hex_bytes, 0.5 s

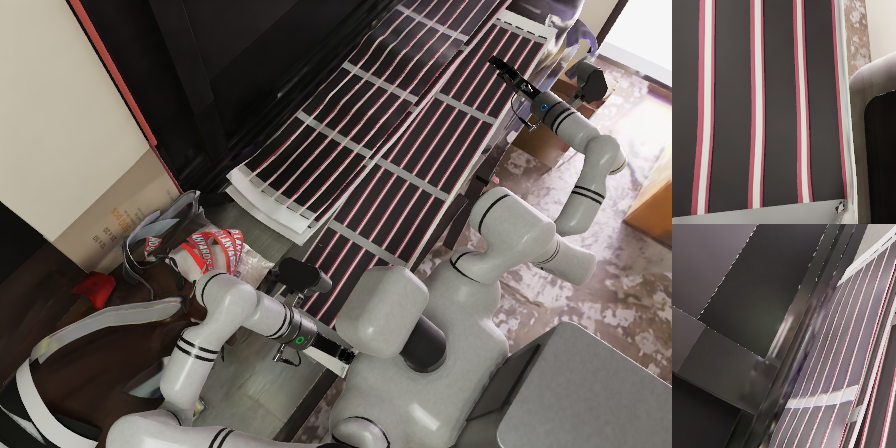R 366 872 809, -45 23 87, 58 81 9, 54. L 27 960 186, 56 82 -11, 69 -54 -49, 9. Camera 1242, 0 90 43, 100 0 0

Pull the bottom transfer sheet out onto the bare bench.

8C09956867EA940A2A23D800800800800800800FFF
